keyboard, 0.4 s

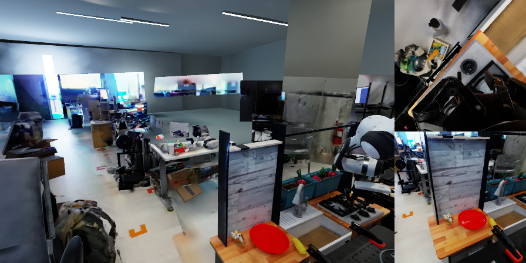R 890 645 923, 0 100 0, -92 0 39, 53. Camera 841, 0 23 97, 100 0 0

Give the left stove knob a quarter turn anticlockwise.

> x1
